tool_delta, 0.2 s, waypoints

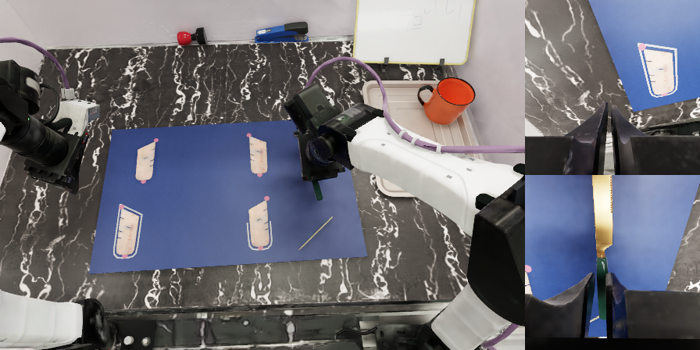R 103 640 321, -2 92 39, 99 -2 11, 12. L -366 582 270, 5 99 15, 96 -1 -27, 0. Camera 702, -1 90 44, 100 1 0

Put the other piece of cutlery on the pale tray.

R518559494505504495488 L499501501500500500500
